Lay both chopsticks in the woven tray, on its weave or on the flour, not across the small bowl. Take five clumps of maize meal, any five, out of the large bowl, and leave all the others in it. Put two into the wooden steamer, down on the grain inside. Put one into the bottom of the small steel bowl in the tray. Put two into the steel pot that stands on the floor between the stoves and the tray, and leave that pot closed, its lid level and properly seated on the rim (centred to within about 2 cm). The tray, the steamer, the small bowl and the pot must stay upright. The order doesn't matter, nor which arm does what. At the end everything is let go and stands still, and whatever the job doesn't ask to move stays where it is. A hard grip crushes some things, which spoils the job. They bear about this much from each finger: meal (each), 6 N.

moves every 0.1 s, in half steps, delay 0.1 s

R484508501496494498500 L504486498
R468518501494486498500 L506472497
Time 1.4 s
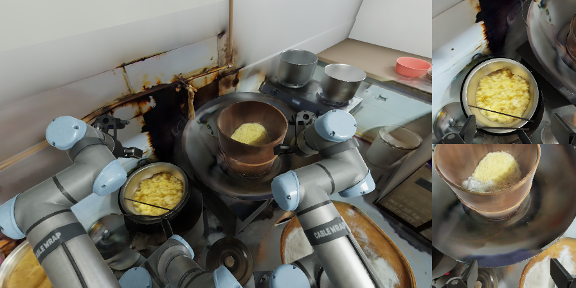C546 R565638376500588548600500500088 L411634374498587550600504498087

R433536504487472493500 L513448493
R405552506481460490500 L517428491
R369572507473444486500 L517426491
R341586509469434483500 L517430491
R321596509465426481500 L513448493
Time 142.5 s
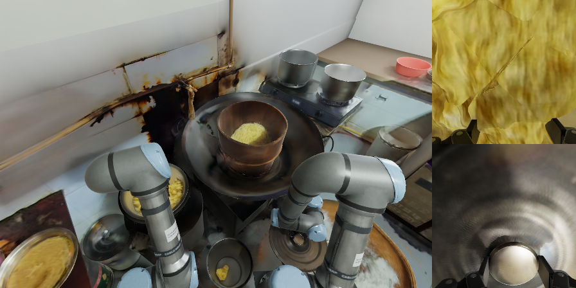C546 R602781344498598479600501492063 L417764412502600491484509598078

L503500492
L503498492500500502492
L503496492500500500492
L502494496500500502492
L500494498
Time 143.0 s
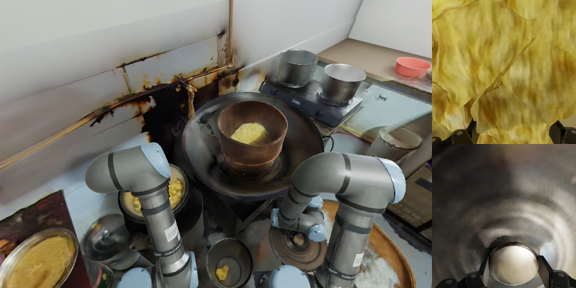C546 R602781344498598479600501492063 L417764410502600491484509598070

L500494500
L500496500
L500496502
hold
hold
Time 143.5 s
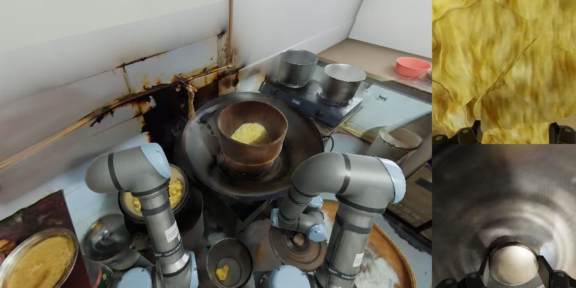C546 R602781344498598479600501492063 L417764410501600491484509598070

hold
L500500500500500498505
L500500500500500498505
hold
hold
L498500500500500500495
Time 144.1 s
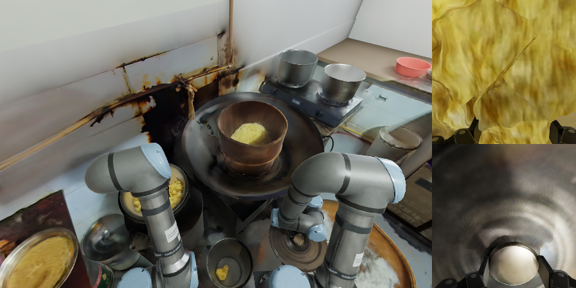C546 R602781344498598479600501492063 L417764410502600491484509598075

L500500500500500500494
L500500500500500500494
hold
hold
hold
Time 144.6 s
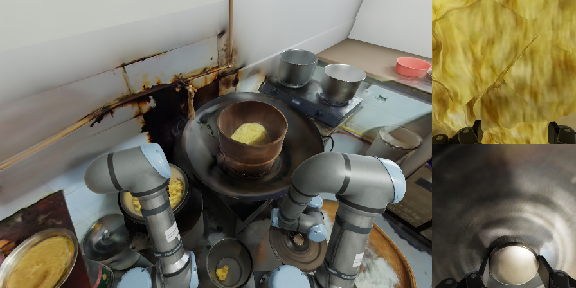C546 R602781344498598479600501492063 L417764410502600491484509598069

hold
L500500500500500500505
L500500500500500500505
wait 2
L500500500500500500495
L500500500500500500495
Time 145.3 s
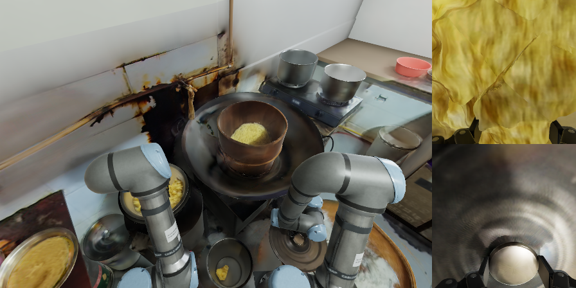C546 R602781344498598479600501492063 L417764410502600491484509598074

L500500500500500500495
hold
hold
hold
L500500500500500500505
L500500500500500500505
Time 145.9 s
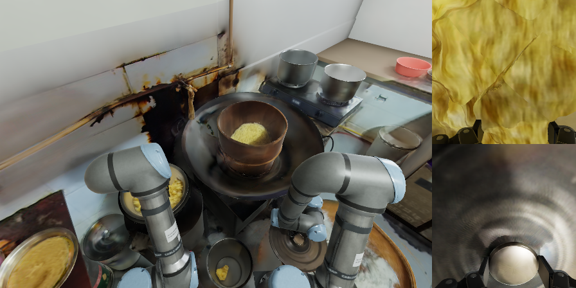C546 R602781344498598479600501492063 L417764410502600491484509598069

hold
hold
L500500500500500500495
L500500500500500500494
L500500500500500500494
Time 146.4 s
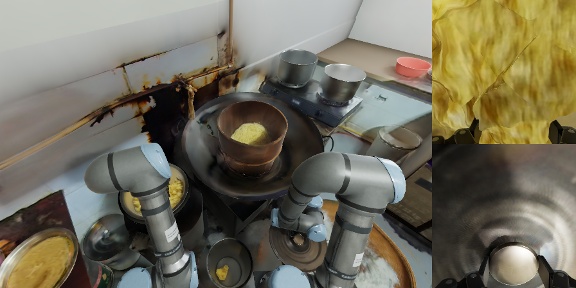C546 R602781344498598479600501492063 L417764410502600491484509598071

hold
hold
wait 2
L500500500500500500505
L500500500500500500505
hold
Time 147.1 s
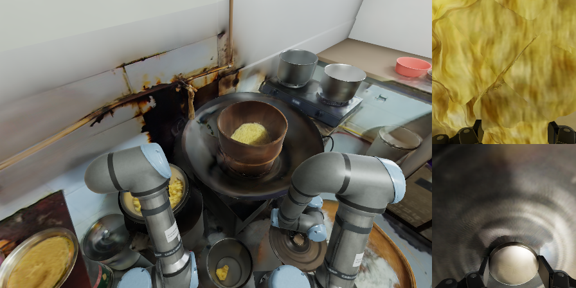C546 R602781344498598479600501492063 L417764410502600491484509598068

hold
L500500500500500500495
L500500500500500500495
L500500500500500500495
hold
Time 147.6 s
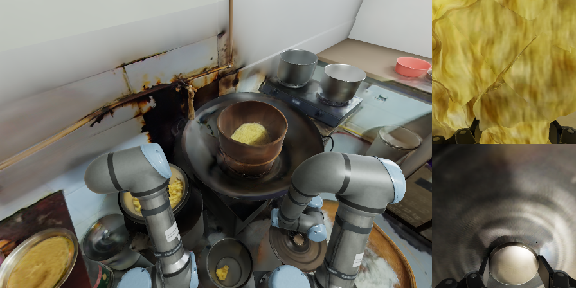C546 R602781344498598479600501492063 L417764410502600491484509598068

hold
hold
L500500500500500500505
L500500500500500500505
hold
hold
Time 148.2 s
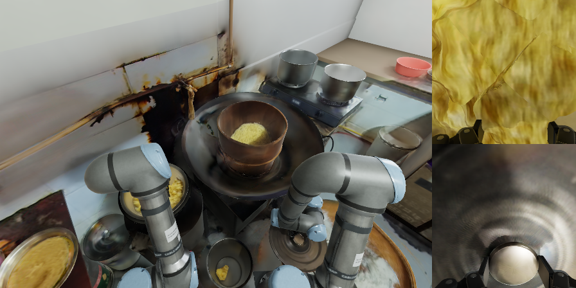C546 R602781344498598479600501492063 L417764410502600491484509598073

L500500500500500500495
L500500500500500500494
L500500500500500500494
hold
hold
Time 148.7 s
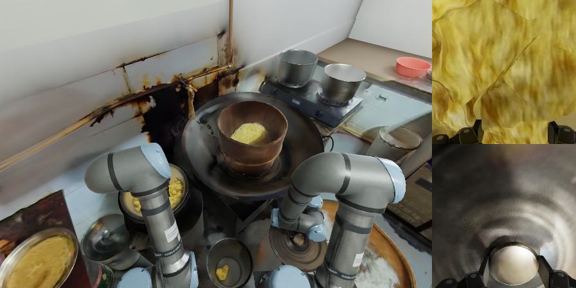C546 R602781344498598479600501492063 L417764410502600491484509598068

hold
hold
L500500500500500500505
L500500500500500500505
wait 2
L500500500500500500495
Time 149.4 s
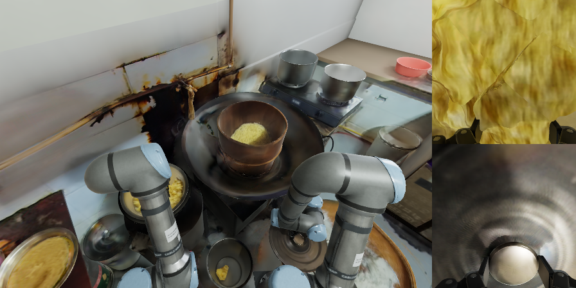C546 R602781344498598479600501492063 L417764410502600491484509598073

L500500500500500500494
L500500500500500500494
hold
hold
hold
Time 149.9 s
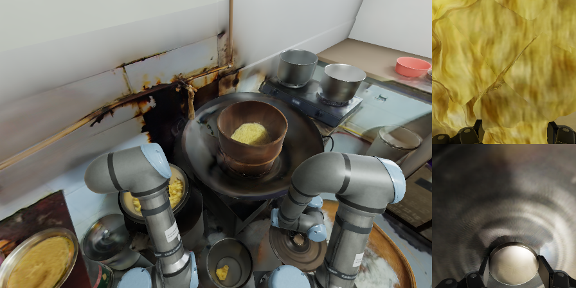C546 R602781344498598479600501492063 L417764410502600491484509598067

hold
L500500500500500500505
L500500500500500500505
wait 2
L500500500500500500495
L500500500500500500495
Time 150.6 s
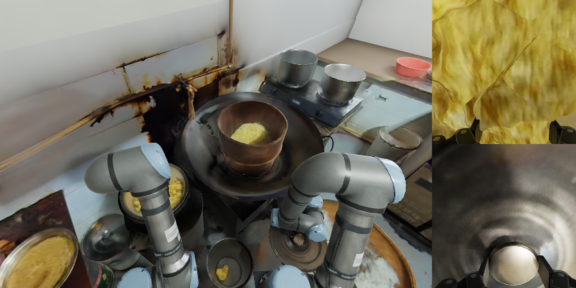C546 R602781344498598479600501492063 L417764410502600491484509598072

L500500500500500500495
hold
hold
hold
L500500500500500500505
L500500500500500500505
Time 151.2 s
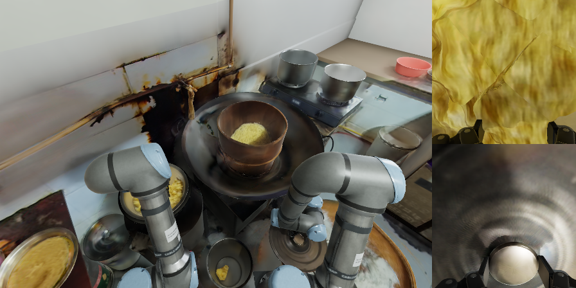C546 R602781344498598479600501492063 L417764410502600491484509598067

hold
hold
L500500500500500500495
L500500500500500500494
L500500500500500500494
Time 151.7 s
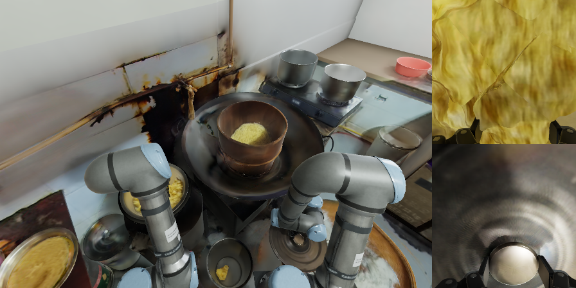C546 R602781344498598479600501492063 L417764410502600491484509598072

hold
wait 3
L500490500
L500478500
L500462500
L500448500
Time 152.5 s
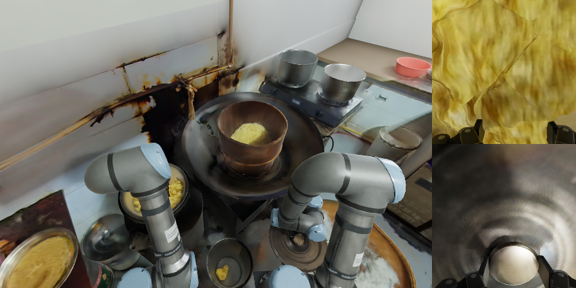C546 R602781344498598479600501492063 L417762410502600491484509598067

L500422500
L500400500
L500374500
L500354500
L500352500
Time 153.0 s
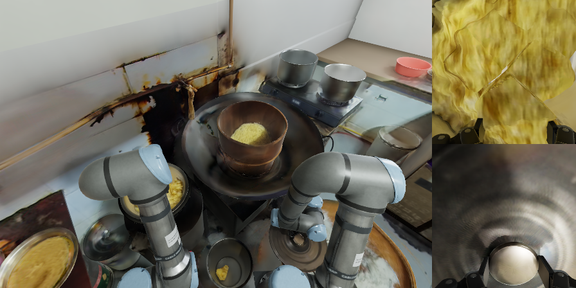C546 R602781344498598479600501492063 L417748411502600491484509598067

L500358500
L500382498
L500404498
L500434498
L500460498
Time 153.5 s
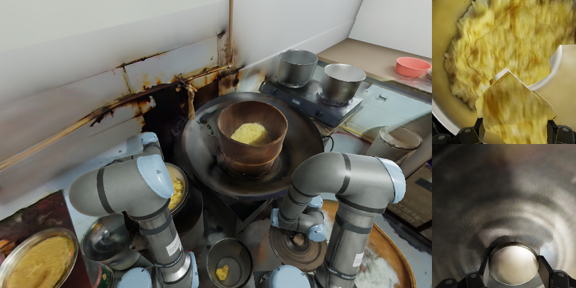C546 R602781344498598479600501492063 L417730411502600491484509598067

L500478500
L500490500
L500494500
hold
hold
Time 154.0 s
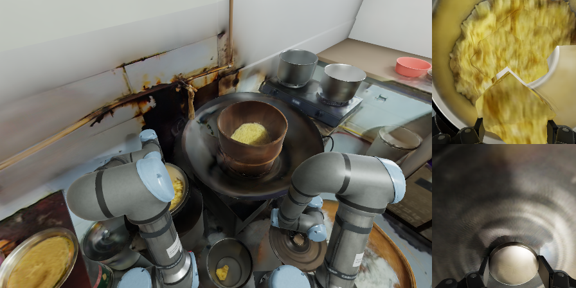C546 R602781344498598479600501492063 L417727410502600491484509598067

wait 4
L500482500
L500464500
L502434498
L504410496
L519410484
